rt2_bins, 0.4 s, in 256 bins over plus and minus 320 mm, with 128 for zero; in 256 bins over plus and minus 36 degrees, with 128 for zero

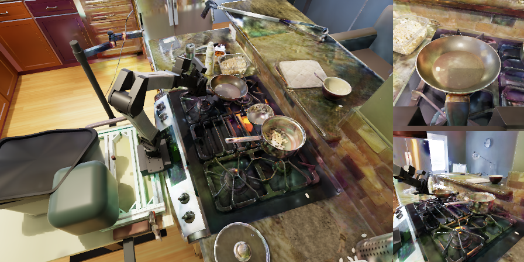R 304 203 121, 83 15 -54, 20 -98 4, 27. Camera 60 -525 865, 16 56 -81, 96 -28 0

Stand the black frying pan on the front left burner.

0 104 128 127 127 127 127 255
